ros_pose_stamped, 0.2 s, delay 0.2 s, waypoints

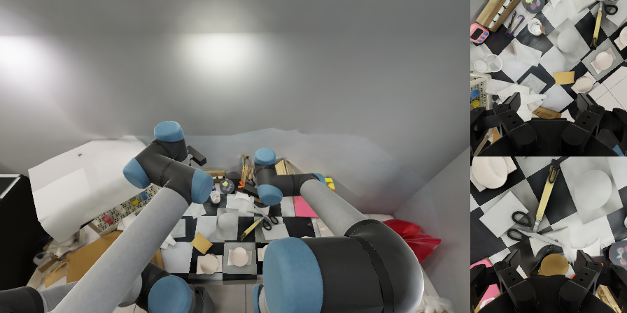R 398 -68 132, 0 0 -100, 47 88 0, 85. L 327 219 301, -3 0 -100, -68 -73 3, 85. Camera -102 21 962, 68 2 -74, 2 -100 -1
right_pose: {position: {x: 0.3983, y: -0.0682, z: 0.1320}, orientation: {x: 0.241, y: 0.971, z: 0.002, w: 0.001}}
right_gripper: {position: 0.0849}
left_pose: {position: {x: 0.3275, y: 0.2190, z: 0.3013}, orientation: {x: 0.930, y: -0.366, z: -0.015, w: 0.008}}
left_gripper: {position: 0.0849}

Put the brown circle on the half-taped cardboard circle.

finished: true
